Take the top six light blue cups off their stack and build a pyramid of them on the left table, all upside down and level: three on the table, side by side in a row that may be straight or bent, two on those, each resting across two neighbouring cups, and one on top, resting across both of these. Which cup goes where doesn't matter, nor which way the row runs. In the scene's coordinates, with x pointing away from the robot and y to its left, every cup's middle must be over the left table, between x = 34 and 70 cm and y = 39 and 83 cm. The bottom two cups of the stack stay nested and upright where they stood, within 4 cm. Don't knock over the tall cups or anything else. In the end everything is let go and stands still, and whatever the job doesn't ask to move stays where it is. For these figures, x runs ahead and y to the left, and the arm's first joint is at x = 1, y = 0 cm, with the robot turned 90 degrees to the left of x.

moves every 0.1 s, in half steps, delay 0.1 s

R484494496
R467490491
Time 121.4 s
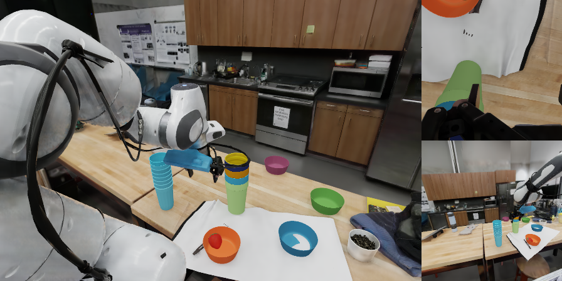C525 R492616415508598520408500539088e445512298

R440482481496502501500
R419472471493504502500
R419468469494504500500
R415464467494506500500
R413464463494506500500
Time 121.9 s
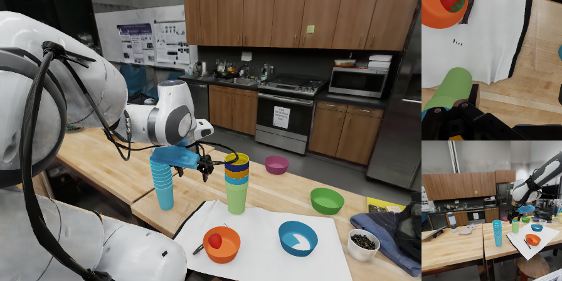C525 R479613412508598515408502539088e443515292

R408464460493506502500
R430472468496506501500
R432470470496506501500
R433472471496506501500
R432472473494506503500
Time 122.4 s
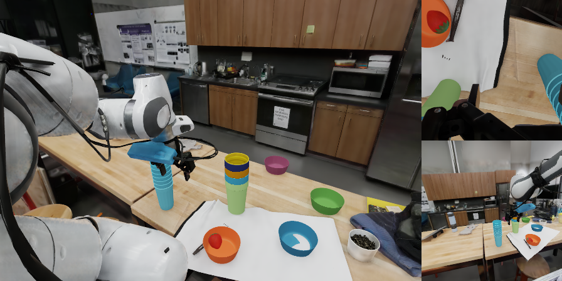C525 R466609408508599512409503541088e441519285

R447476480
R454476481
R459478482496504501500
R460478484
R462480485
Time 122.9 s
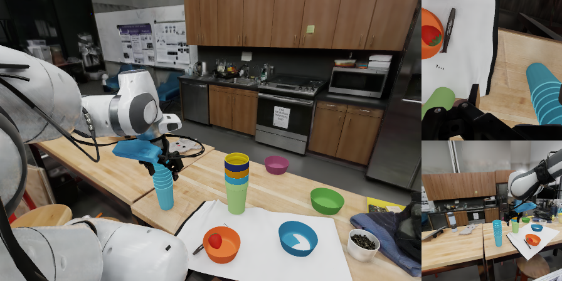C525 R460607405508599510409504542088e440521281

R466482486
R469482486
R470482488497504500500
R470482488
R470482488
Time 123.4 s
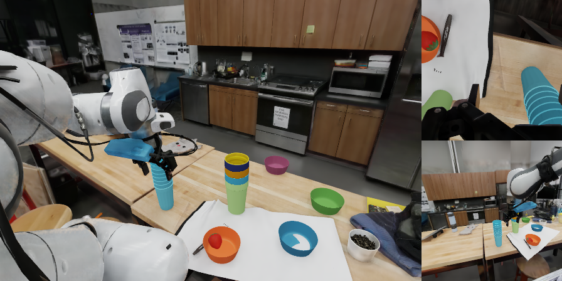C525 R455605404509599509409504542088e440522279

R476484490
R481486490
R486488492
R487490493
R487490493
R487490493
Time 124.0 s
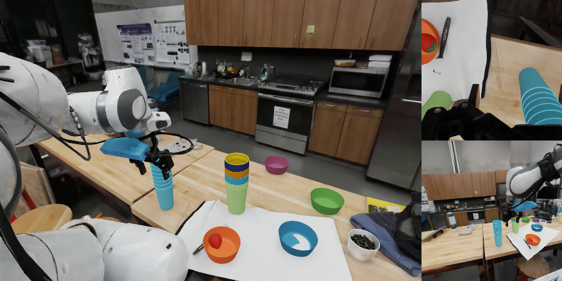C525 R454605404509599509410504542088e440522279

R489490495
R493492496
R497496497
hold
hold
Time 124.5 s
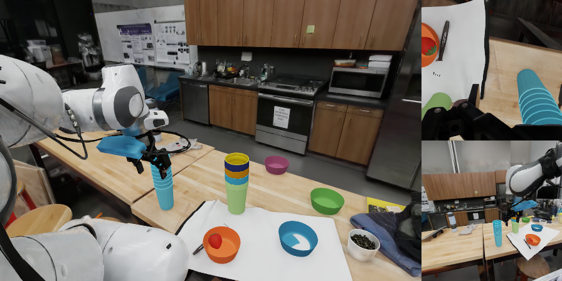C525 R453603403509599508410504543088e440523278

R500504500e504496504
R497506497497500500500e507494507
R496510493493502499500e514488511
R494516489489504497500e523482519
R493520487484508493500e532476528
R494524486481510488500e540468539
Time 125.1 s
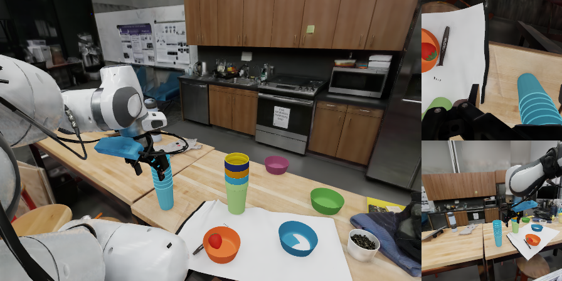C525 R451605401509599504411506545088e442522279

R494526483479510485500e547462549
R494528483476512482500e552458559
R497528483476514479500e555454570
R501528484476516473500e555454581
R503528486477516469500e552454590
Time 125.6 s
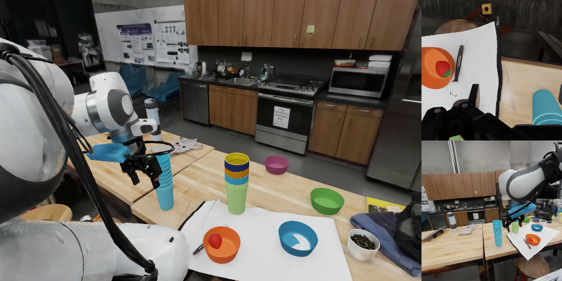C525 R449610395521597491417523551088e449517285

R505526489480516464500e549454598
R508526494482516458500e544456607
R511522500488516452500e536460615
R513520507494516446500e526464623
R513518515499514443500e516470627
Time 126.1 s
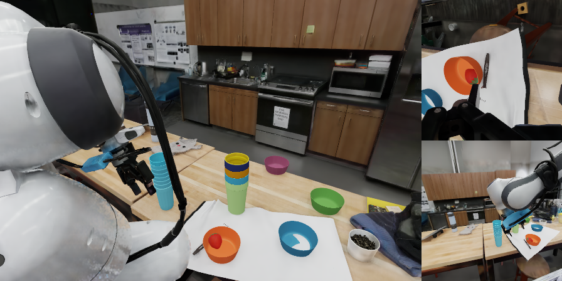C525 R450613391545587479433548557088e455511299

R510514524506510439500e505474630
R509510534513508438500e492480632
R506506542520504436500e479488630
R501504551527500437500e468494628
R492502560535496439500e456500622
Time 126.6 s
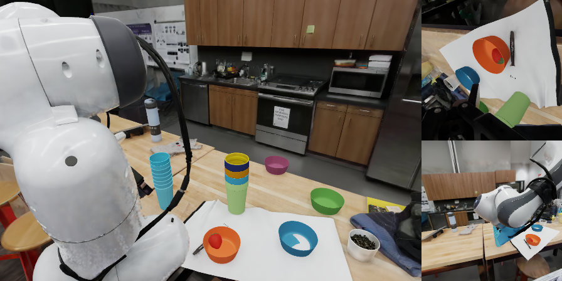C525 R451614394574565485459562567088e455508317

R484498565542492440500e445506617
R474496570547488443500e435512610
R464494571552484447500e428518600
R456494574554480453500e422522592
R447494571556476457500e419526580
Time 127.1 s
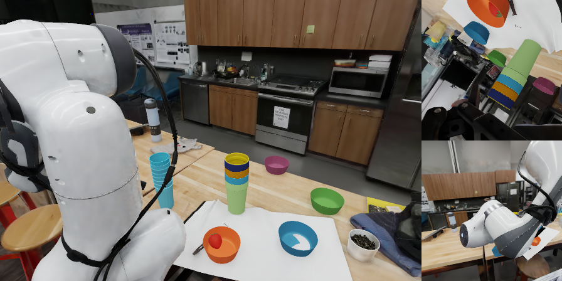C525 R446610405593534510474546585088e446510333

R439494569556474462500e416530572
R430494563555470467500e416532561
R429496559553470471500e416534552
R430496555549470475500e420536542
R433498549546470478500e424536535
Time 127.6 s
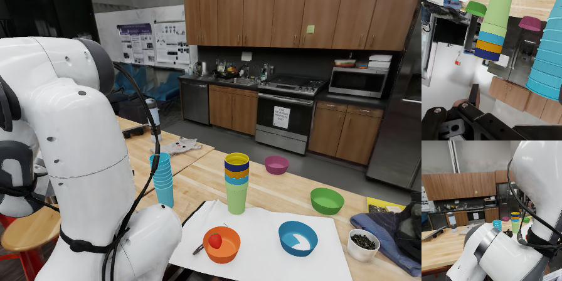C525 R433607414593509535464518591088e434514341

R436500543542472482500e431534528
R441502538535474487500e437532522
R450504532528478488500e447528518
R462504527521482490500e456524513
R475506523513488493500e468518510
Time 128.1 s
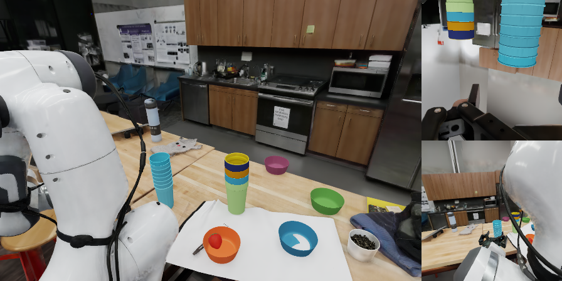C525 R424606418588495548452501588088e426517344

R488508519506492494500e477514509
R495508517501496496500
R497508514
R499508513
R499508513497498494500
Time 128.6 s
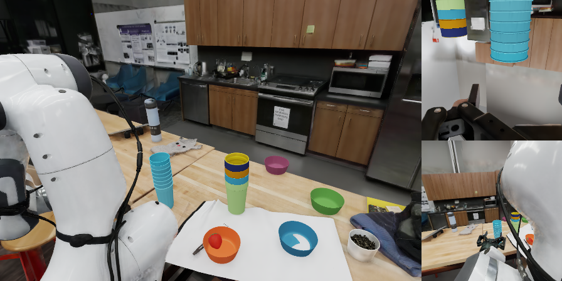C525 R422605419586492550450498587088e424518345

R500510511497498494500
R497508509
R497506506
R497502503
hold
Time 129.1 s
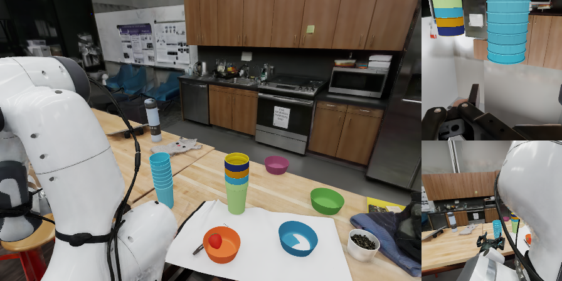C525 R422607420586491550449499586088e422519345

hold
hold
hold
hold
hold
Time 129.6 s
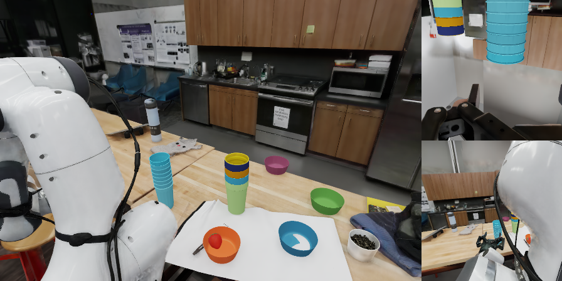C525 R422607420586491550449500586088e422519346

R516498507
R528496514
R551494528
R573492537
R588492541
R598492542
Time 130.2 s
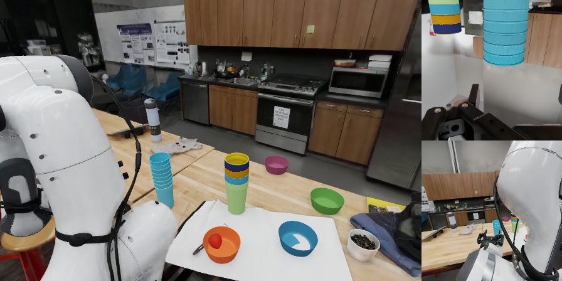C525 R429605426586489550450500586088e425518346

R598492540
R597492538
R594492535
R590494534
R578496529
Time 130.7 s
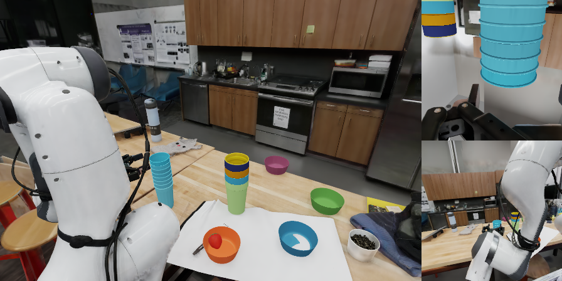C525 R447603436586489550450500587088e433516347

R568496525
R551498516
R540500511
R527502504
R518504498
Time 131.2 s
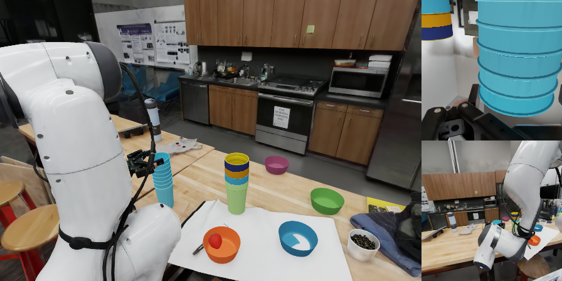C525 R454602440586489550450500587088e437514347

R513504496
R511504494
R511504494
R510502496
R507500496500498503460
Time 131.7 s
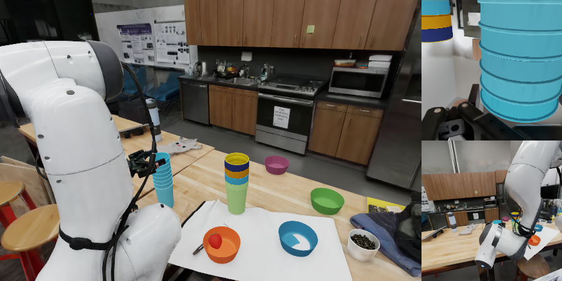C525 R455602439586491550450501586087e438514346

R503500497500500503460
R499500499501500501460
R496502499500500500464
R496484496500500500466
R498466493501500499466
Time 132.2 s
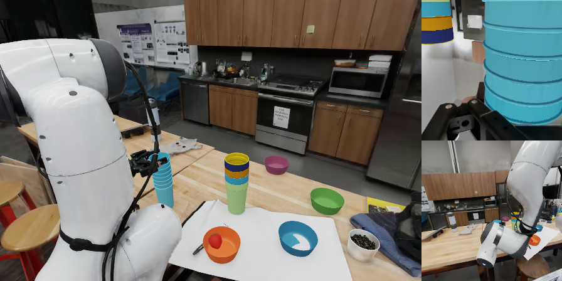C525 R455602439586492551449500586075e440513344

R501426487501500499466
R503390483
R503358483
R504342484
R489352492489502495490
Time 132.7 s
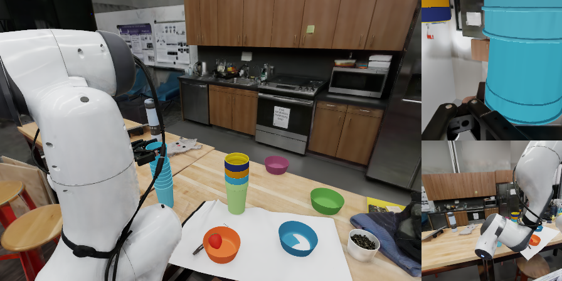C525 R455582439585492551449500586075e449509335

R475370500480500489490
R453416511467500482490
R434452522460500475490
R423488531454500472490
R416510538451500470490
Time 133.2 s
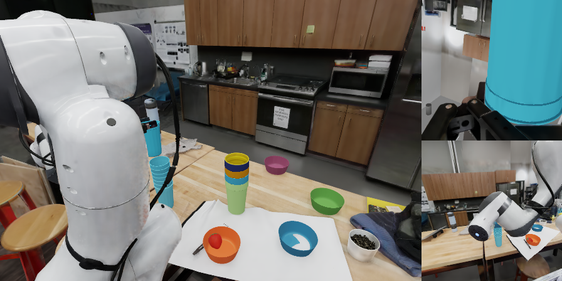C525 R448568440584494555448521583075e456508328

R414526545450502471490
R414534548450502471490
R414538548450502471490
R416540546450502471490
R417542545450504471490
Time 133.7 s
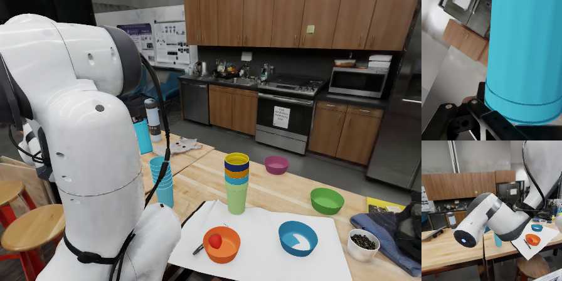C525 R434571448580495560453558567075e448509334

R417544545450504471490
R419546546450502471490
R419548546450502471490
R423550545451502470490
R423552545451502470490
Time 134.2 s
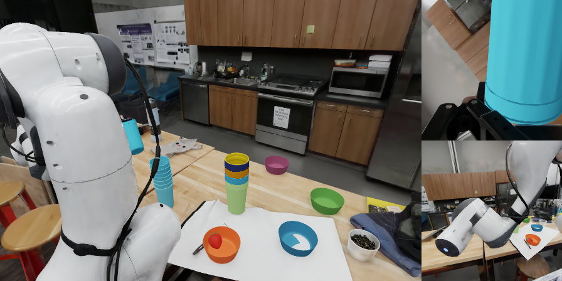C525 R422576455577498563466583544075e440512341

R426556545453500468490
R426560545453500468490
R427562546453500468490
R430562546453500468490
R431564548454500467490
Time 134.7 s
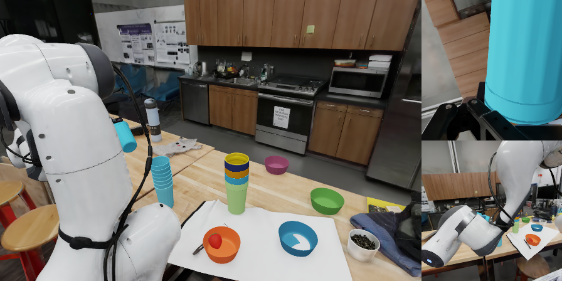C525 R411584463575501567484598515075e432516348

R434566548454500467490
R437568548454500467490
R438570549457498467490
R441574549457498467490
R444576549457498467490
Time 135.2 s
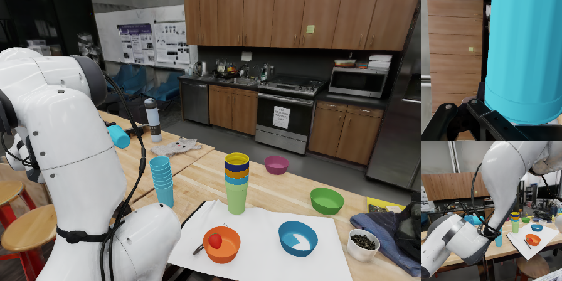C525 R403592469572504569504599490075e425521354

R448576550456498465490
R451578553457496464490
R453578554458496465490
R453578554460494464490
R451578553460494464490
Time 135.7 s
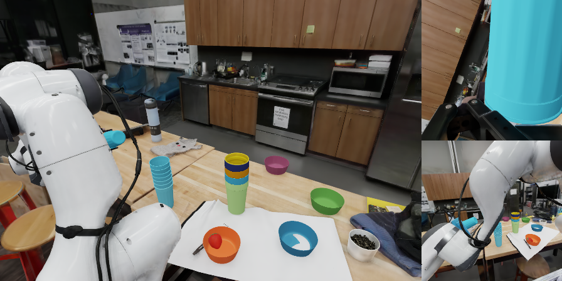C525 R395603477570508571527589463075e419528360

R451578553461492462490
R450578554461492462490
R450578554461492462490
R450580554463492461490
R451580553463490461490
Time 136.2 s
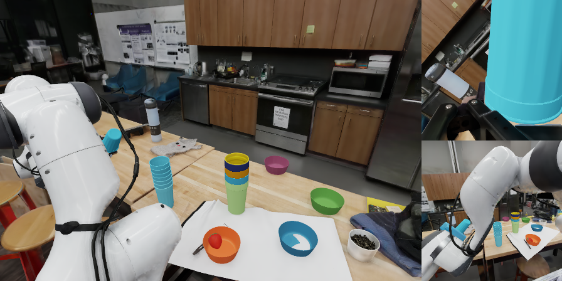C525 R388614486566511574552564444075e413537367

R450582552463490461490
R451582550464490462490
R450584549464490462490
R451586547466490461490
R453588546466488461490
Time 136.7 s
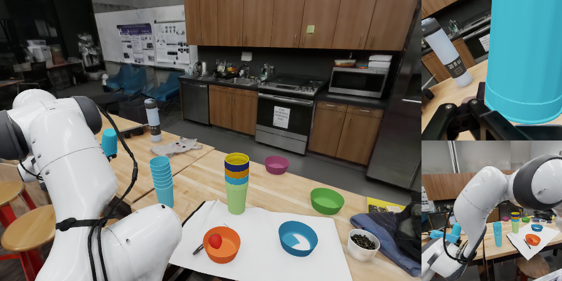C525 R382624492563514576568537437075e409546372

R451590545466488461490
R450596543467488462490
R447602543470490465490
R454590536478492473490
R458594532487496482490
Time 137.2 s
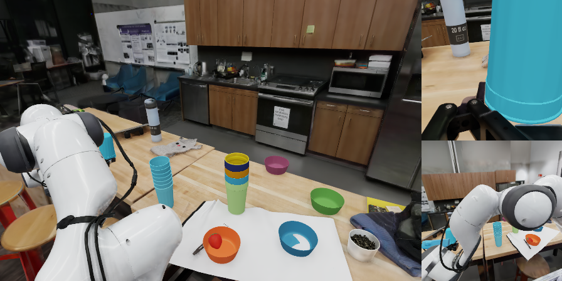C525 R374638499560517578579504439075e405559377

R461594529494498489490
R464592526498500493490
R471576519
R478570512
R482564507
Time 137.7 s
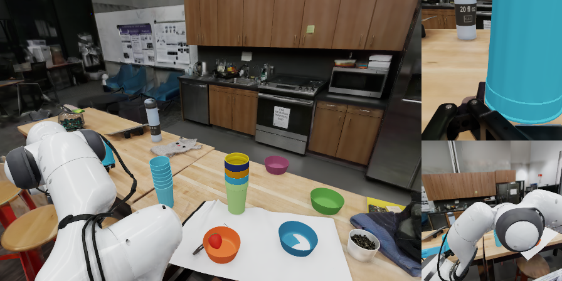C525 R371648503559517579580499440075e403570380

R485558504
R487556502
R489552500
R490550499
R491548497
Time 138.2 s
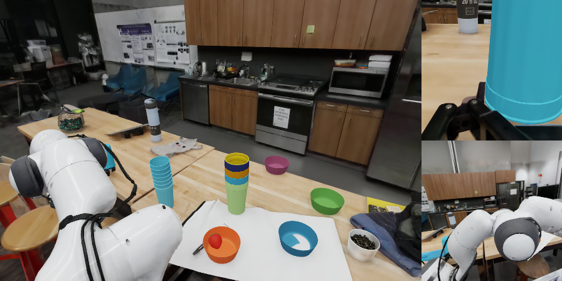C525 R370653504559516579580499440075e402576381

R491548497
R491546494
R491542494
R491536494
R491532494
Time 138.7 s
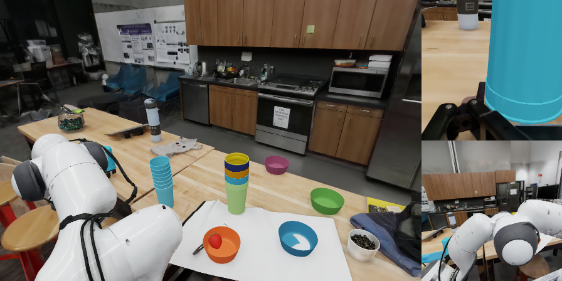C525 R370656504560516579580499440075e402580381

R493528493
R493528493
R494528492
R494526492
R496518493
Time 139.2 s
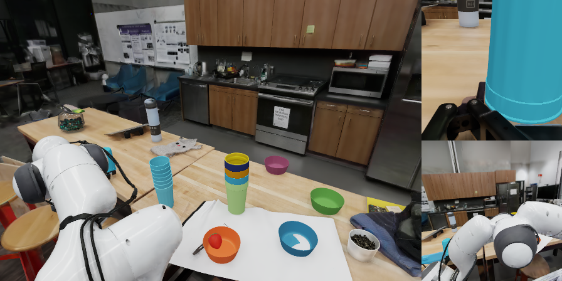C525 R369659504559517579580499440075e401582381

R497506494
R499496496
R499494496
R500494494
R500496494
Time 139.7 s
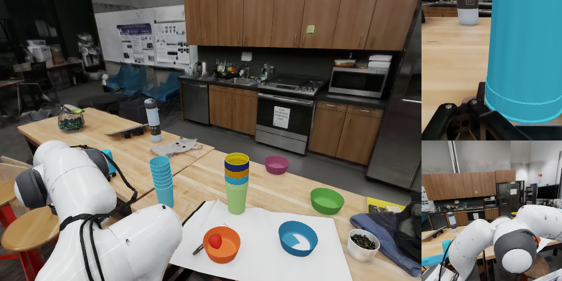C525 R369660504560516578579500439075e401585381

R501496496
R501498496
R503498497
R504498499
hold
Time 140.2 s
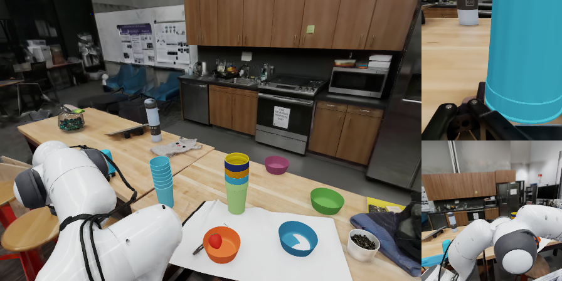C525 R368660503560515578579500439075e401585381

hold
hold
R503496500500500500514
R503496500500500500508
R500498500500500500508
hold
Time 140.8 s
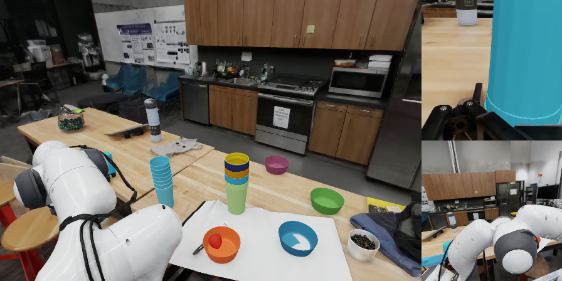C525 R369659504561515578579500439082e401584381

R491492489
R484484479
R477476466
R473472459
R467462445499500501506
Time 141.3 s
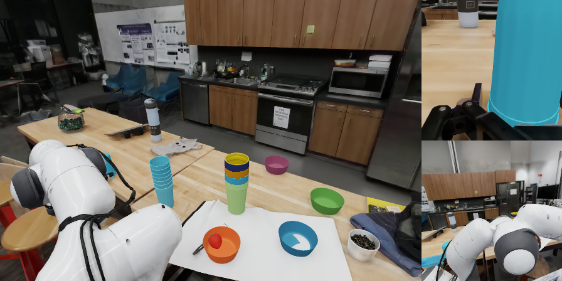C525 R366657501560515578579500439082e399582379

R464454437499500501506
R465440424503502506500
R468428416507504513500
R482430421519508524500
R495432431526510534500
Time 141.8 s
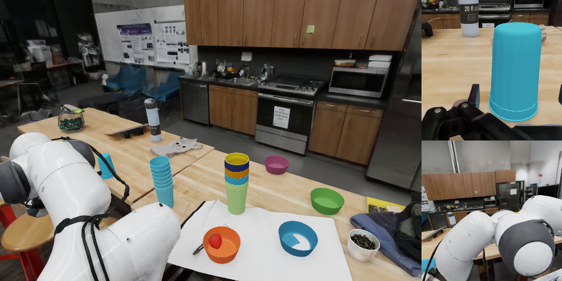C525 R358645489561514578578507437088e397572374

R508440443530512538500
R516448452534512539500
R521450459536512541500
R522450460536512541500
R525450463536512541500
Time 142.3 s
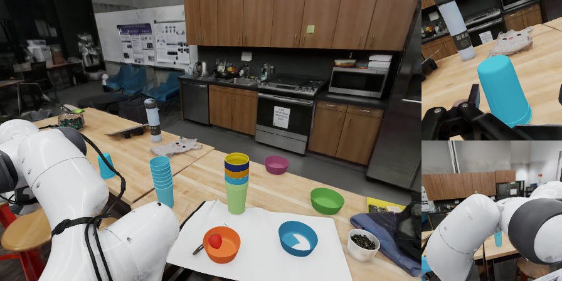C525 R360632480565511575565542437088e397560369

R526448464539512540500
R528446466539510540500
R528448466540510539500
R529448467540510539500
R531448466540510539500
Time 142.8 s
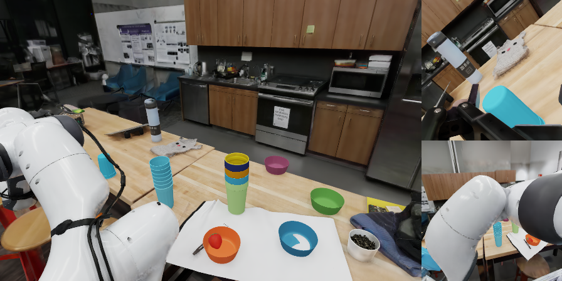C525 R365623475569509572548569446088e399552366

R531450466540508539500
R533450466542508538500
R535450464542508538500
R536452463543508536500
R538456461543506536500
